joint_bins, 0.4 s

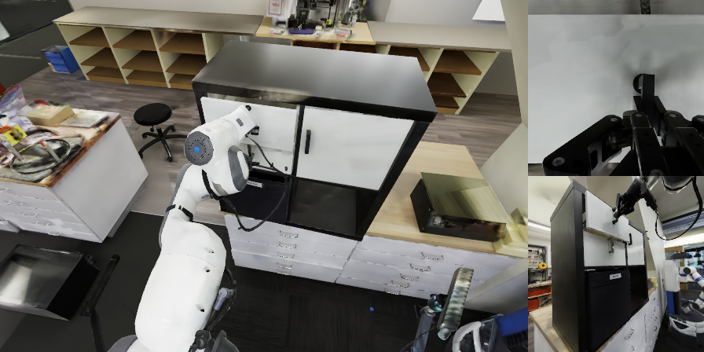R joints -12 -13 15 -110 -19 161 25, 683 46 669, 90 -10 -43, 11 99 0, 12. Camera 1 -118 1160, 68 10 -73, 15 -99 0

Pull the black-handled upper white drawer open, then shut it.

126 141 130 141 123 127 130 0
